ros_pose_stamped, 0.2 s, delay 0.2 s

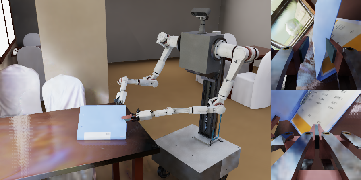R 695 -200 62, 57 48 -66, 14 -85 -50, 0. L 738 -47 107, 80 -58 -17, -51 -49 -71, 35. Base. Camera 1575 1203 864, -56 -75 -34, -80 60 0
right_pose: {position: {x: 0.6953, y: -0.2001, z: 0.0620}, orientation: {x: -0.912, y: 0.017, z: -0.309, w: 0.271}}
right_gripper: {position: 0.0000}
left_pose: {position: {x: 0.7384, y: -0.0465, z: 0.1074}, orientation: {x: -0.575, y: 0.503, z: -0.643, w: 0.056}}
left_gripper: {position: 0.0345}
base: {forward: 0.0000, left: 0.0000, turn_left: 0.000}

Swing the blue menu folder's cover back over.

right_pose: {position: {x: 0.6947, y: -0.2033, z: 0.0642}, orientation: {x: -0.911, y: 0.010, z: -0.314, w: 0.267}}
left_pose: {position: {x: 0.7308, y: -0.0566, z: 0.0910}, orientation: {x: -0.565, y: 0.546, z: -0.613, w: 0.082}}
left_gripper: {position: 0.0342}
